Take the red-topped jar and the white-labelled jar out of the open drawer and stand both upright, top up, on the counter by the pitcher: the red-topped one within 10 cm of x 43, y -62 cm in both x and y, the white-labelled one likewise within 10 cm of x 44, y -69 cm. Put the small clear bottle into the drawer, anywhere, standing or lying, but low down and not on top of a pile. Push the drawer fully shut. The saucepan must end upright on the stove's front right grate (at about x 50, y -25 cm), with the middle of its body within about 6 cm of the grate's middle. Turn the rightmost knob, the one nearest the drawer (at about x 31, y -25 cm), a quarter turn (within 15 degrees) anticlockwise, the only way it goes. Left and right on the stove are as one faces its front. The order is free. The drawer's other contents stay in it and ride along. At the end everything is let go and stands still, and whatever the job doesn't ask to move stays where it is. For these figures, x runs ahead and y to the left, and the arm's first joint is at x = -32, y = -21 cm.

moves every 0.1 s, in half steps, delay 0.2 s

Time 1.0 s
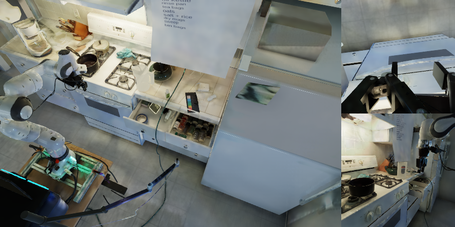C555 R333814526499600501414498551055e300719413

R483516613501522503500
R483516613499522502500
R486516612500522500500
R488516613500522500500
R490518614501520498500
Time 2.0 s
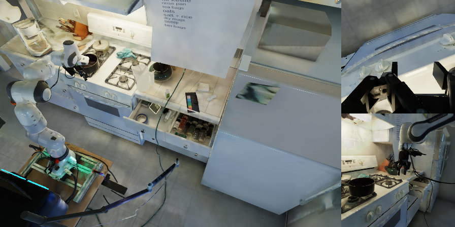C555 R327821560497600503430495571055e311724443

R488518613498522499500
R488518611498520499500
R489516609498520499500
R490516607496522499500
R490516605496522499500
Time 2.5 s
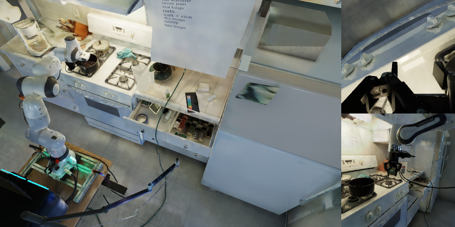C555 R324825578497600505439494579055e315732458

R492516606496522499500
R498510580497516497500
R499510577497514497500
R500508568497514497500
R501504566497514497500
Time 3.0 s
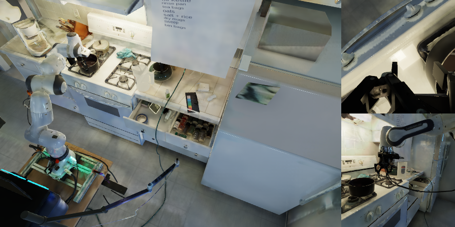C555 R321828594496600505448494585055e316743472

R502502552497512497500
R501502548497510497500
R504502542497508497500
R503500537500508496500
R504500534500508496500
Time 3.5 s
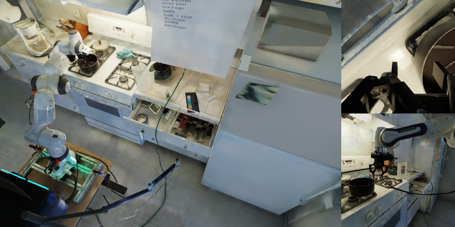C555 R319830603496600505453494588055e316752480

R504500529498508495500
R503500527498508495500
R503500527498506495500
R502500524500506496500
R504498518500504496500
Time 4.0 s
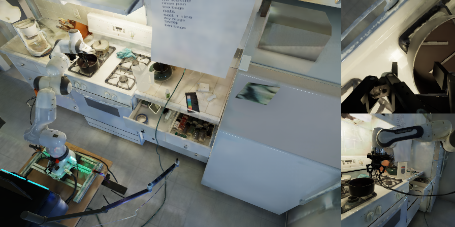C555 R319831608496600505456494590055e315758484

R507496511498504495500
R506494507498504495500
R507494505498504495500
R506494502
R504496501
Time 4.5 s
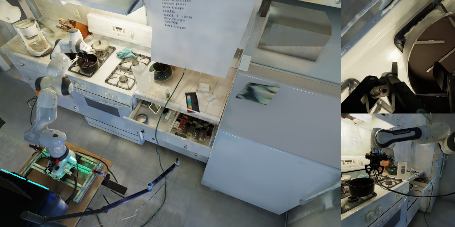C555 R319831610496600505457494590055e314762486

hold
hold
hold
hold
hold
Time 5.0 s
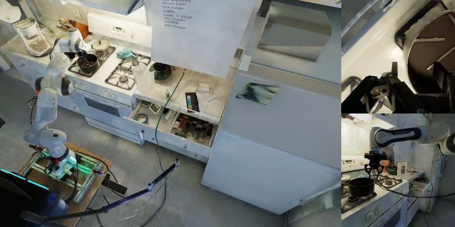C555 R319831610498600505459495591055e314763487

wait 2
R503520499
R506542500
R510562502
R513576505
R513580505
R514578503
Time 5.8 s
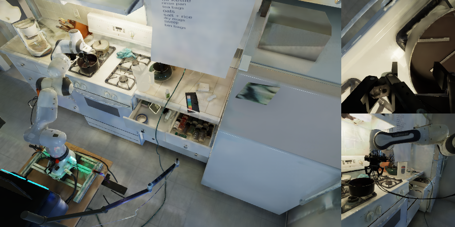C555 R320836610499600503459496591055e314765488

R510554502503498503460
R508530501503498503460
R504508500504498501460
R502498501504496501460
R502498501504496501466
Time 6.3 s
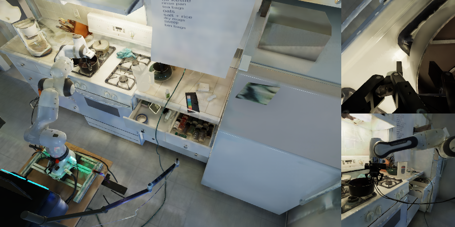C555 R322847611499600503460497591039e315768489

R500498500504496501476
R501498498504496501485
R500498496501496503494
R498498495
R498498495
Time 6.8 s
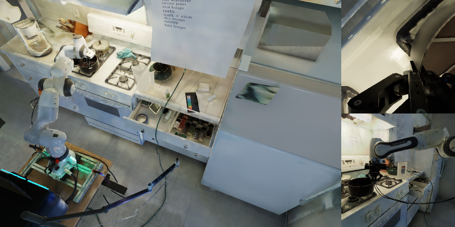C555 R322847612499600505459495591004e315768489

R498498495
R496498494
R495498496
R497498497
R496498499
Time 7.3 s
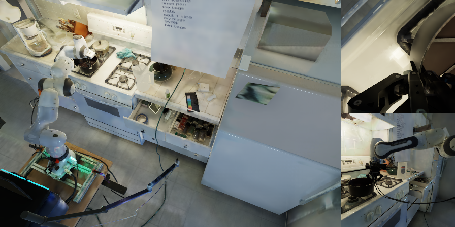C555 R322847611498600505458495591004e315767489

R496472499
R496444499
R511424493500502500496
R527408491502504501496
R554422488504508501496
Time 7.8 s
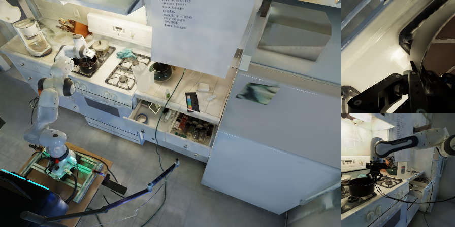C555 R322845610498600503458496591005e316766488

R573440482504510501496
R586462477504510501496
R588474471504510501496
R588480471504510501496
R584478476506510500496
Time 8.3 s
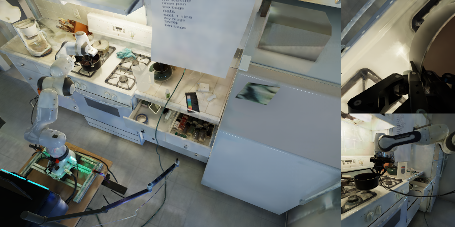C555 R335837604499600502462498592005e320760484

R585476478508512501496
R584474480508512501496
R584472480509512499496
R586472481509510499496
R585472483511510500496
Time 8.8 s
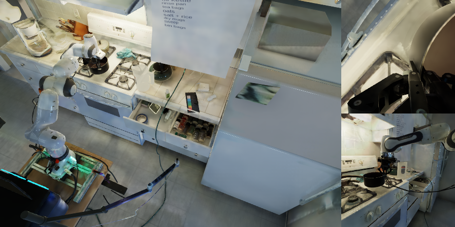C555 R349838597498600500467499594005e325756481

R587472484511510500496
R587472484511510500496
R589472484509512499496
R589474484509512499496
R588474486509510499496
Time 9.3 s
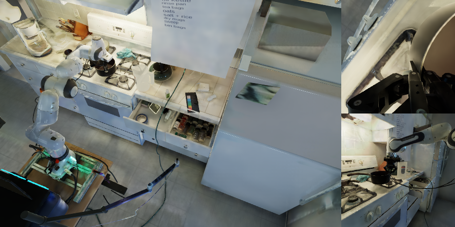C555 R365838590498600501472499596005e330753477

R588474486509510499496
R590474487509510499496
R590472487510510497496
R592472488510510497496
R581486494510510497496
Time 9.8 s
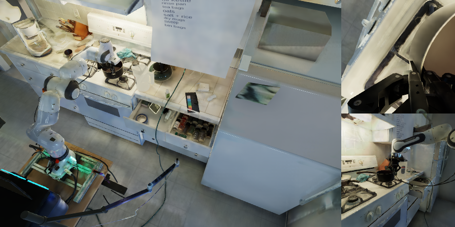C555 R383838582498600500478499598005e335752474

R568498500511508500496
R546498513511506500496
R528510521510504497496
R517516530510502497496
R511518532510502497496
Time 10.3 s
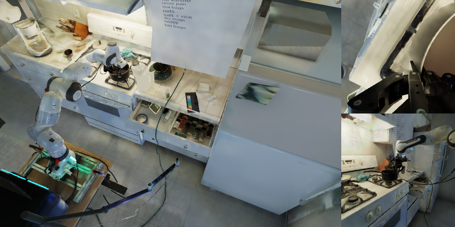C555 R394839577498600501482499598005e338753472

R511516534510502497496
R511510534510502497496
R513506535510502497496
R512508530508502496496
R513514528508502496496
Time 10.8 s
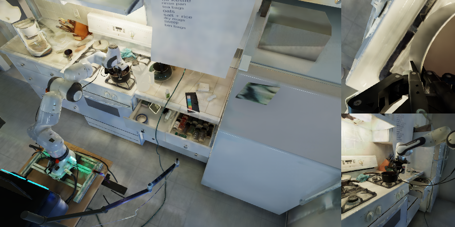C555 R394844577498600502483498598005e339753472

R511518528508502496496
R512516526505502498496
R511512523
R511510523
R511510523
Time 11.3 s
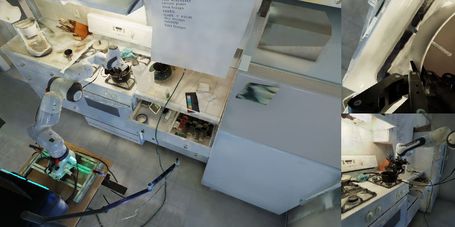C555 R394845578498600503483497598005e339754472

R511510523
R511510523
R511508521
R512504519
R510502514
R507500511
R504500506
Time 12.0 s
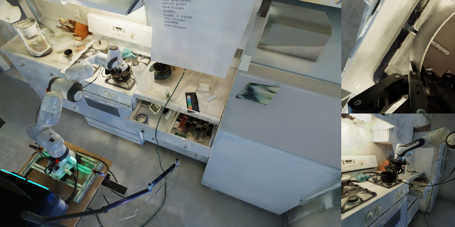C555 R395847579498600504483495598005e339755473

hold
hold
R500498496
R498498495
R498498495
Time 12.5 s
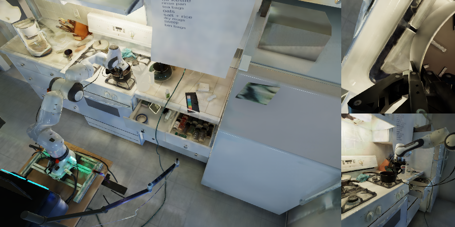C555 R396847581499600505483495598005e339756475

R498498495
R498498495
R498498495
R498500495
R498500495
R498498495
R498500495
R498500495
R498500495
R498500495500500500521
R498500495500500500521
R498500495500500500520
R498498495500500500511
R498498495
R500496496
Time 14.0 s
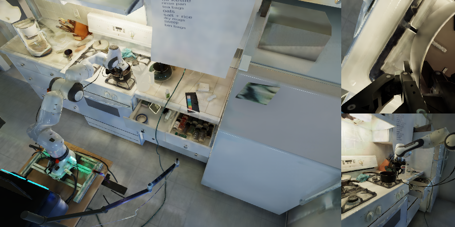C555 R395847581499600505483495598025e339756474

R499496497
R501496498
hold
hold
hold
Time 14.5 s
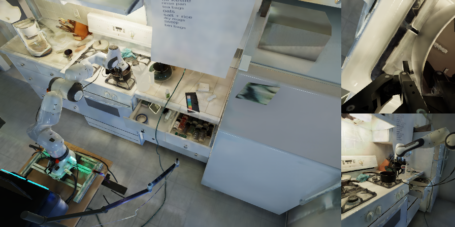C555 R395846580499600505483495598026e339756474

R501502503
R501470503500500500524
R501438503500500500524
R506424483500514500522
R510424461497526501514
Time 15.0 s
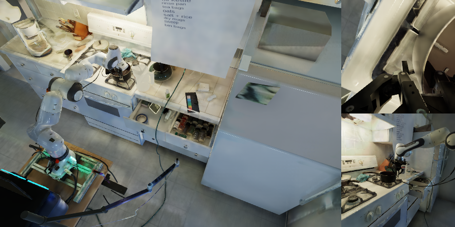C555 R395845580499600505483495598037e338754473

R515452437497540501505
R516482418495548502500
R513506409494552504500
R511516408495554502500
R512518411497556501500
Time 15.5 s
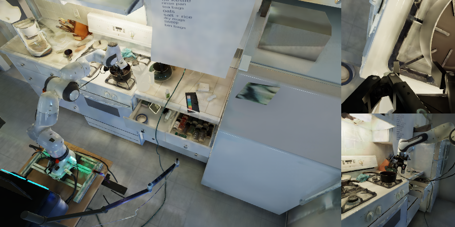C555 R399835572500600504502496600051e337748468

R511516412497556501500
R511514414499556502500
R514514416500556500500
R518516419500556500500
R521518422500556500500
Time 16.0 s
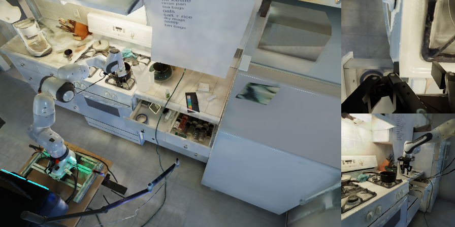C555 R403839554500600500540500592051e335740461

R524522426500556500500
R527524429500556500500
R530528432500556500500
R535530436503556499500
R538532439503554499500
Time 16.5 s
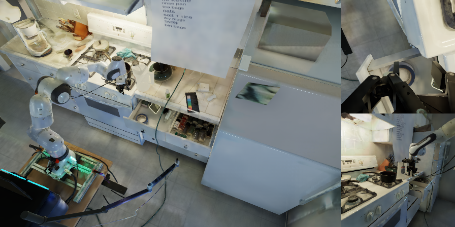C555 R408843540500600499567501574051e334736456

R541532441503554499500
R543534441503554499500
R546534445503556499500
R546536445503556499500
R549536448503556499500
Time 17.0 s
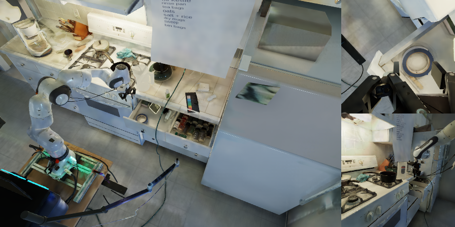C555 R416850526500600499588501547051e335735454

R551540449501554498500
R555542450501554498500
R556546453501554498500
R558548453501556498500
R561548452501556498500
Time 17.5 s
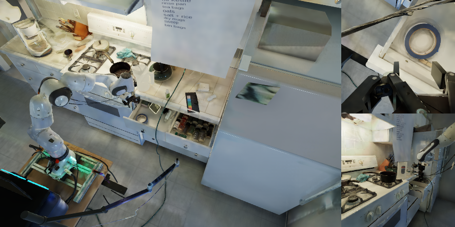C555 R425857511499600499600501509051e338736452

R561548452499554497500
R560552454499552497500
R559558456499550497500
R549566471501540496500
R540574483500530496500
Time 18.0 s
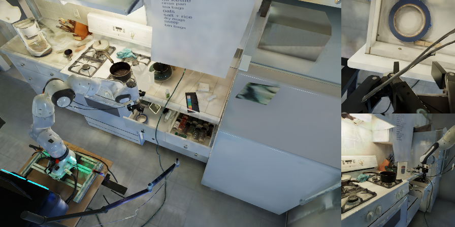C555 R433865499498600500597501474051e342739454

R529580498499516497500
R521584508499508497500
R515574510
R512560507
R508540501
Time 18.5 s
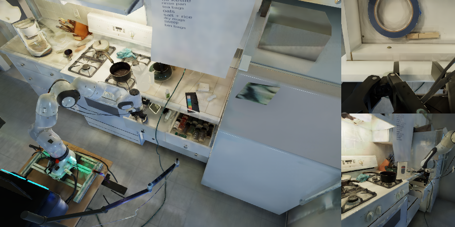C555 R436878493499600499592500462051e346744457

R506522496
R499512487
R494510476
R485508456
R476506438
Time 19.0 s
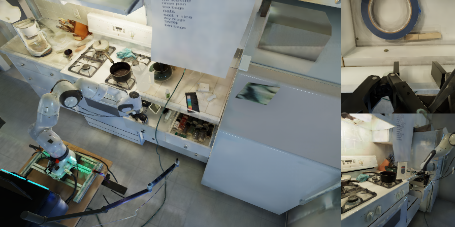C555 R437882492501600499592499460051e347745458

R467504422
R463504409
R460504402
R460504402
R461504404
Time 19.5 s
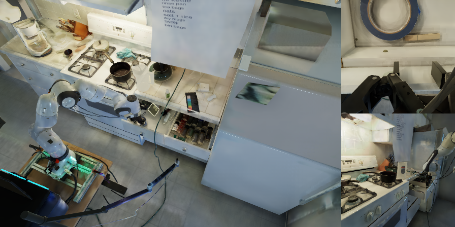C555 R433882483501600500592499461051e346742454

R463502411
R472502432
R474502439
R477500447
R483500460
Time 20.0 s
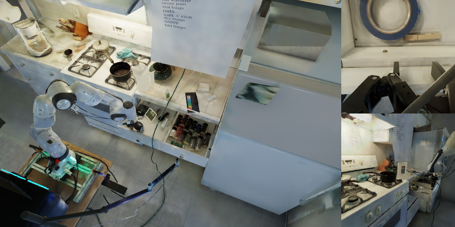C555 R428883471501600500592499460051e344738449

R485500465
R486500469
R487500472
R487500472
R487500472
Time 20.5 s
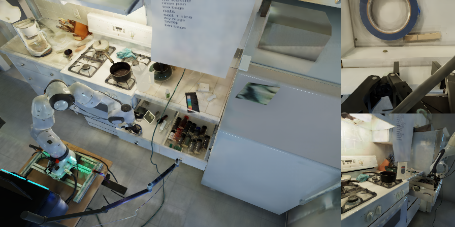C555 R426883465501600499592499460051e343736447

R488500470
R487500467
R487500467
R487500467
R487500467
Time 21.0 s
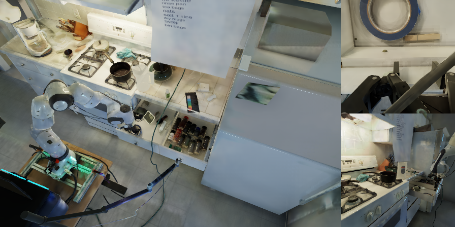C555 R425883464502600500592498461051e343736446

R487500467
R487500467
R487500467
R487500467
R487500467
R497482484
R506464502
R522444515500498504491
R536428529501498503491
R556418532503498499493
R569416532506498496500
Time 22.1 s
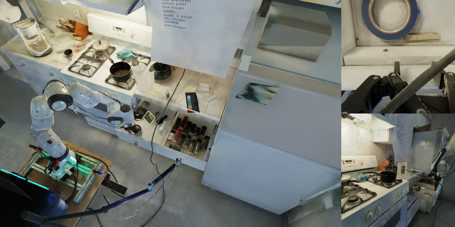C555 R426879465501600501592500461045e342734445

R575418528507498494500
R579422523507498494500
R582424520507496494500
R585426517508496495500
R591432513509494493500
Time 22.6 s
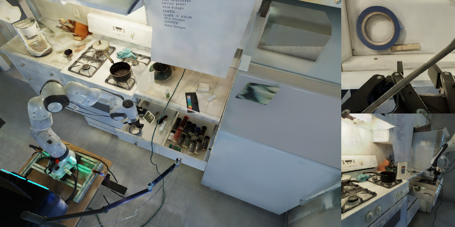C555 R436866468505600506591498460042e340732442

R594438512511494493500
R600450507512494492500
R605462505514494492500
R610480503512494492500
R614496502511494493500
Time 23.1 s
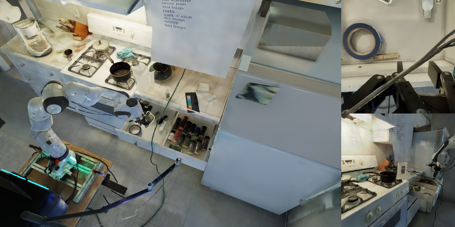C555 R452853467512598514591495458042e343732439

R617506501509494493500
R619512502510492491500
R621514503510492491500
R621514503512492492500
R622520505512492492500
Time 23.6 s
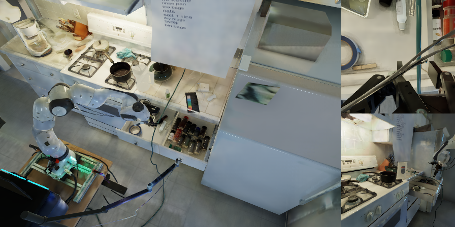C555 R467851463518596520590492457042e349737439

R619526506512492492500
R616542509509492493500
R611554512508492495500
R601570514507490498500
R594582518506490500500
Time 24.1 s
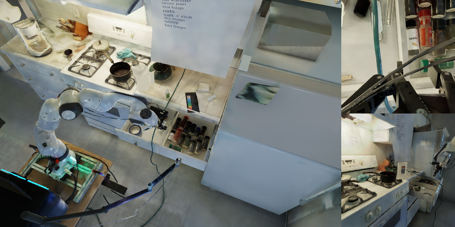C555 R484854459523594525589490455042e360746439

R587590520506490500500
R581596522504490501500
R576598524504490501500
R574596525504490501500
R559572526506492500500
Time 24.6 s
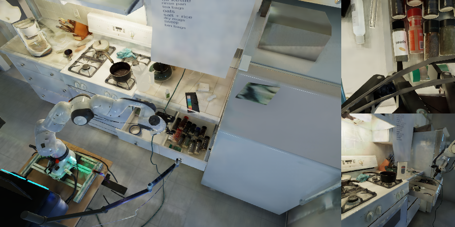C555 R496869458523594527589491456042e372761438

R553566529506492500500
R546560530506492500500
R543556533506492500500
R536546530504494500500
R531544531504494500500
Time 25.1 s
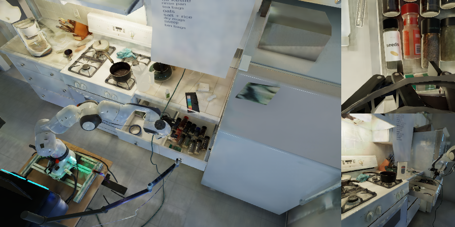C555 R502879458522594527590491457042e378773438

R526538533506494502500
R523536534506496502500
R520534531506496502500
R519532529
R517530528
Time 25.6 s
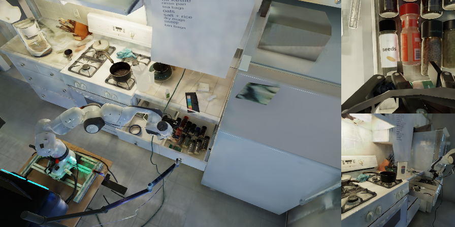C555 R505886460522594527591491458042e381781437

R517530528
R515528529
R514522526
R510518525
R509514522
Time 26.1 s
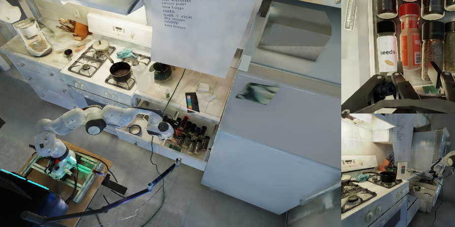C555 R507889461522594528591491459042e381785437

R509510522
R507510522
R507510522
R510508519
R514500514
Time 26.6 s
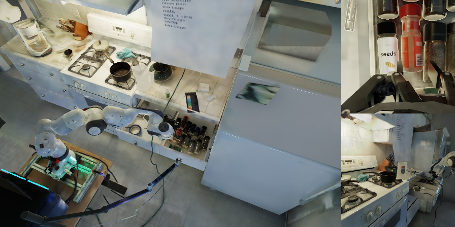C555 R506890462521594528591492459042e382787437

R513492511
R510488508
R505488504
R502492501
hold
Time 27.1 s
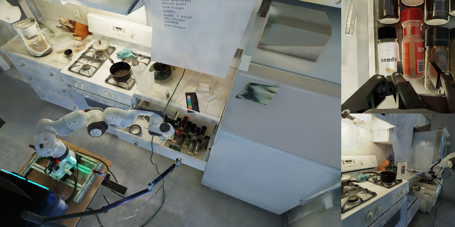C555 R508891464521593530591493460042e383790436

R495502496
R495502496
R495502496
R495502496
R495502496
R495502496
R496502499
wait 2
